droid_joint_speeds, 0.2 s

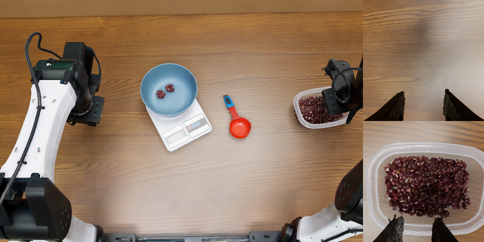R joints -22 104 82 -58 -6 -33, 358 -380 131, 22 1 -98, 21 -98 4, 21. L joints -2 98 85 -76 -12 5, 316 276 169, 2 21 -98, -12 -97 -21, 33. Camera 40 11 904, 34 1 -94, -1 -100 -2

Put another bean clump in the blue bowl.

[-0.08, 0.03, 0.03, -0.01, -0.01, -0.05, 0.77, 0.00, 0.00, 0.00, 0.00, 0.00, 0.00, 0.64]
